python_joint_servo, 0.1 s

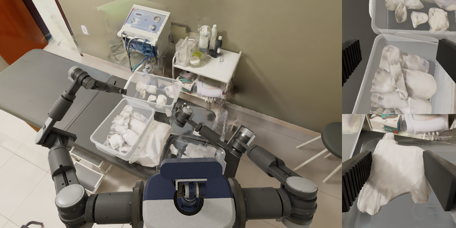R joints -40 102 36 -61 -12 79 69, 698 -56 107, 75 -16 -64, -24 -97 -3, 53. L joints -155 -57 135 -92 129 -88 155, 662 344 352, 55 -15 -82, -28 -96 -1, 73. Camera -134 47 1276, 56 0 -83, -3 -100 -2
right.servo_j([-0.693, 1.783, 0.623, -1.062, -0.207, 1.382, 1.202])
right.gripper.move(0.053)
left.servo_j([-2.702, -0.993, 2.353, -1.610, 2.250, -1.543, 2.713])
left.gripper.move(0.073)

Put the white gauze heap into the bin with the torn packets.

right.servo_j([-0.678, 1.731, 0.600, -1.271, -0.133, 1.494, 1.111])
right.gripper.move(0.049)
left.servo_j([-2.701, -0.998, 2.355, -1.606, 2.252, -1.542, 2.712])
left.gripper.move(0.075)
